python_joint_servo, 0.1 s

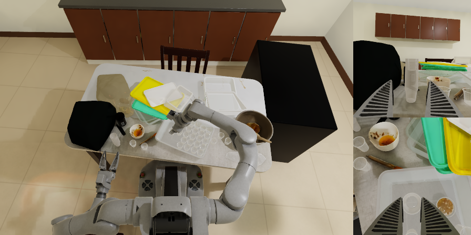R joints -2 -34 -86 -92 77 -70 7, 551 -3 99, 17 30 -94, 88 -48 0, 40. L joints 108 66 53 -79 -33 -78 38, 391 383 79, 99 -10 9, -10 -100 0, 75. Camera -97 4 1322, 52 -3 -85, -1 -100 3
right.servo_j([-0.034, -0.588, -1.493, -1.611, 1.352, -1.226, 0.117])
right.gripper.move(0.040)
left.servo_j([1.876, 1.144, 0.918, -1.382, -0.571, -1.362, 0.656])
left.gripper.move(0.075)

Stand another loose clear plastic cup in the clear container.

right.servo_j([-0.032, -0.588, -1.496, -1.610, 1.350, -1.223, 0.116])
right.gripper.move(0.039)
left.gripper.move(0.076)
